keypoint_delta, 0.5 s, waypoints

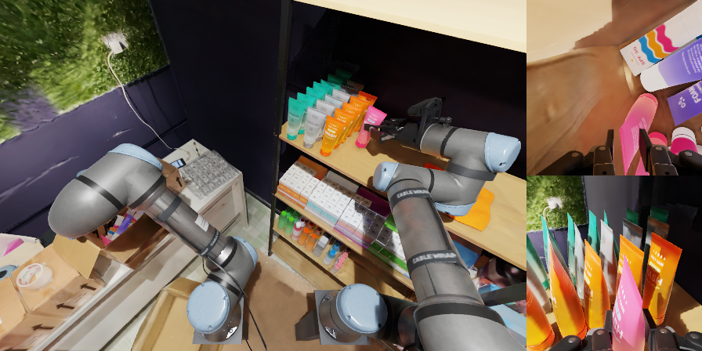R 343 449 557, -48 39 78, 85 0 52, 32. L -735 947 413, -19 91 -36, 77 37 52, 29. Camera 1097, 0 78 62, 100 0 0

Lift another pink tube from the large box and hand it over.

R519486465482501486502502504 L499510497491494493534517523
